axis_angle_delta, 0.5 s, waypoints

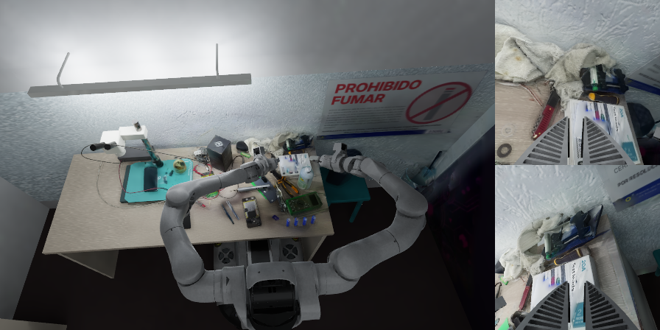R 664 -317 97, 60 38 -71, -8 -85 -52, 20. L 674 -119 91, 58 -44 -68, -6 -86 50, 18. Camera -146 49 1367, 53 -1 -85, -6 -100 -2

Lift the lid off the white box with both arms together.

right position: 0.9 -0.5 -5.3; rotation: 0.43 0.13 -0.89 1.1; gripper: 2.1
left position: 1.0 -2.0 -4.6; rotation: -0.97 -0.01 0.25 1.3; gripper: 1.8
